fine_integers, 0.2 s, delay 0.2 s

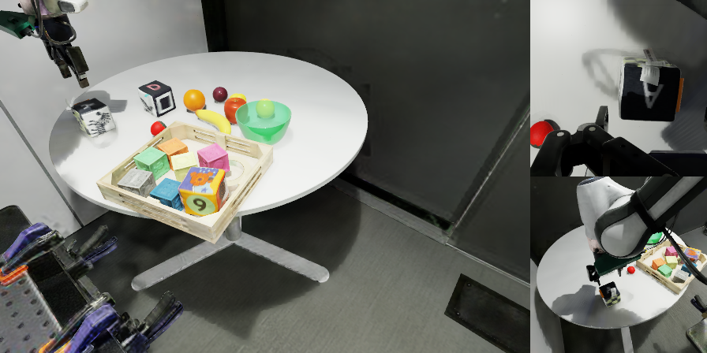R 463 458 153, -3 2 -100, -5 100 2, 88. Camera 215 -418 492, 56 49 -67, 65 -76 -1
46286,45784,15269,731,-31120,-282,8762

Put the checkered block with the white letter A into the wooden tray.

47040,46694,13204,361,-31394,3,8763
